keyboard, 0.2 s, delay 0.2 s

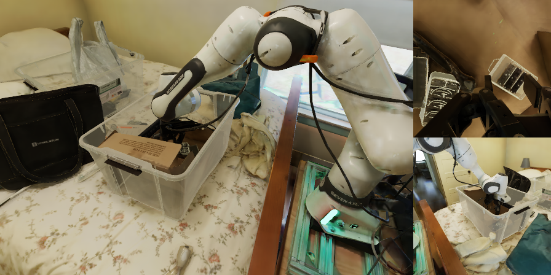R -132 651 721, -4 99 -12, -90 -9 -43, 42. Camera 716, 3 62 79, 100 -5 0

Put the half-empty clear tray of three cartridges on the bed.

> r3 i1 q8 j1 z23
